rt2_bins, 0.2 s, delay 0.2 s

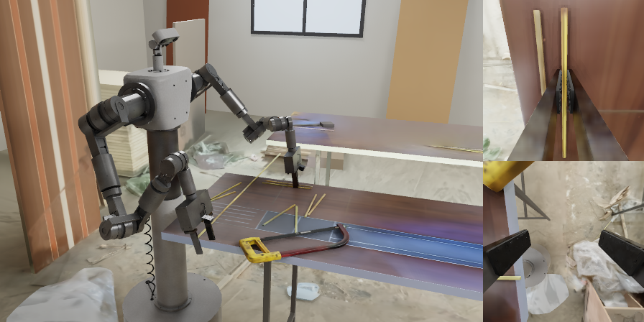R 400 -438 59, 27 -1 -96, -1 -100 1, 94. L 555 286 15, 15 0 -99, 1 -100 0, 6. Camera 984 -1680 867, -32 88 -34, 94 34 0

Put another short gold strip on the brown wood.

0 128 128 128 128 128 128 2 128 127 140 128 128 128 189
